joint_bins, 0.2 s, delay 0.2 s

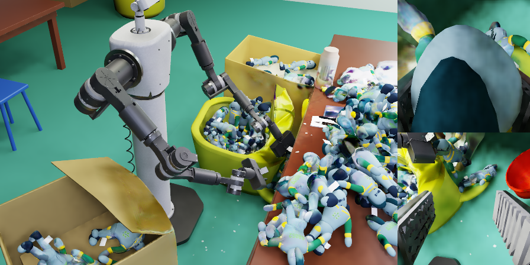R joints -41 80 9 -45 122 29 -39, 599 -19 490, 24 77 -59, 60 -59 -53, 46. L joints -112 -86 133 -47 12 40 -15, 698 368 340, 55 8 -83, -48 -78 -40, 45. Camera 824 -1538 1767, -28 78 -56, 94 34 0

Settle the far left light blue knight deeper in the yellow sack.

128 128 128 128 128 128 128 140 130 127 128 133 132 124 124 0
